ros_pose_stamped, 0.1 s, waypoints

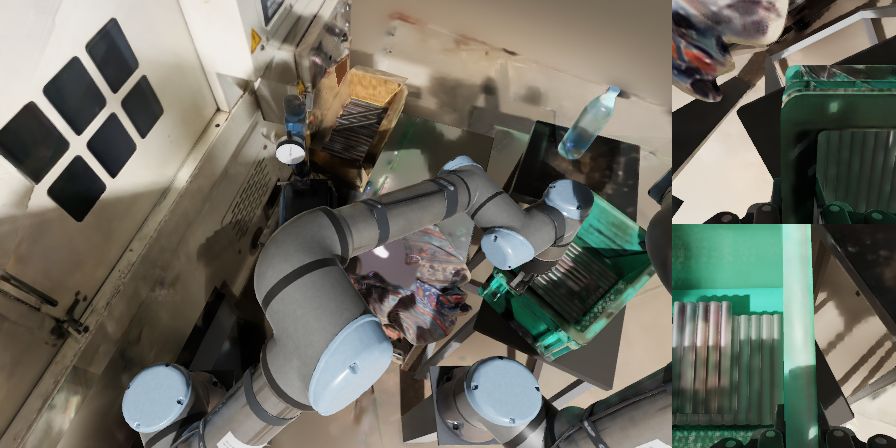R 342 -771 108, 25 21 -95, 61 -79 -2, 21. L 233 -438 109, -14 -8 -99, 60 -80 -2, 21. Camera -106 -22 996, 50 1 -86, -1 -100 -2
right_pose: {position: {x: 0.3420, y: -0.7707, z: 0.1075}, orientation: {x: -0.935, y: -0.315, z: -0.152, w: 0.062}}
right_gripper: {position: 0.0211}
left_pose: {position: {x: 0.2327, y: -0.4383, z: 0.1088}, orientation: {x: 0.945, y: 0.318, z: -0.078, w: 0.016}}
left_gripper: {position: 0.0210}

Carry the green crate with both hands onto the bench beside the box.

right_pose: {position: {x: 0.3442, y: -0.7722, z: 0.1257}, orientation: {x: -0.935, y: -0.312, z: -0.156, w: 0.055}}
right_gripper: {position: 0.0000}
left_pose: {position: {x: 0.2342, y: -0.4408, z: 0.1279}, orientation: {x: 0.945, y: 0.317, z: -0.075, w: 0.024}}
left_gripper: {position: 0.0001}
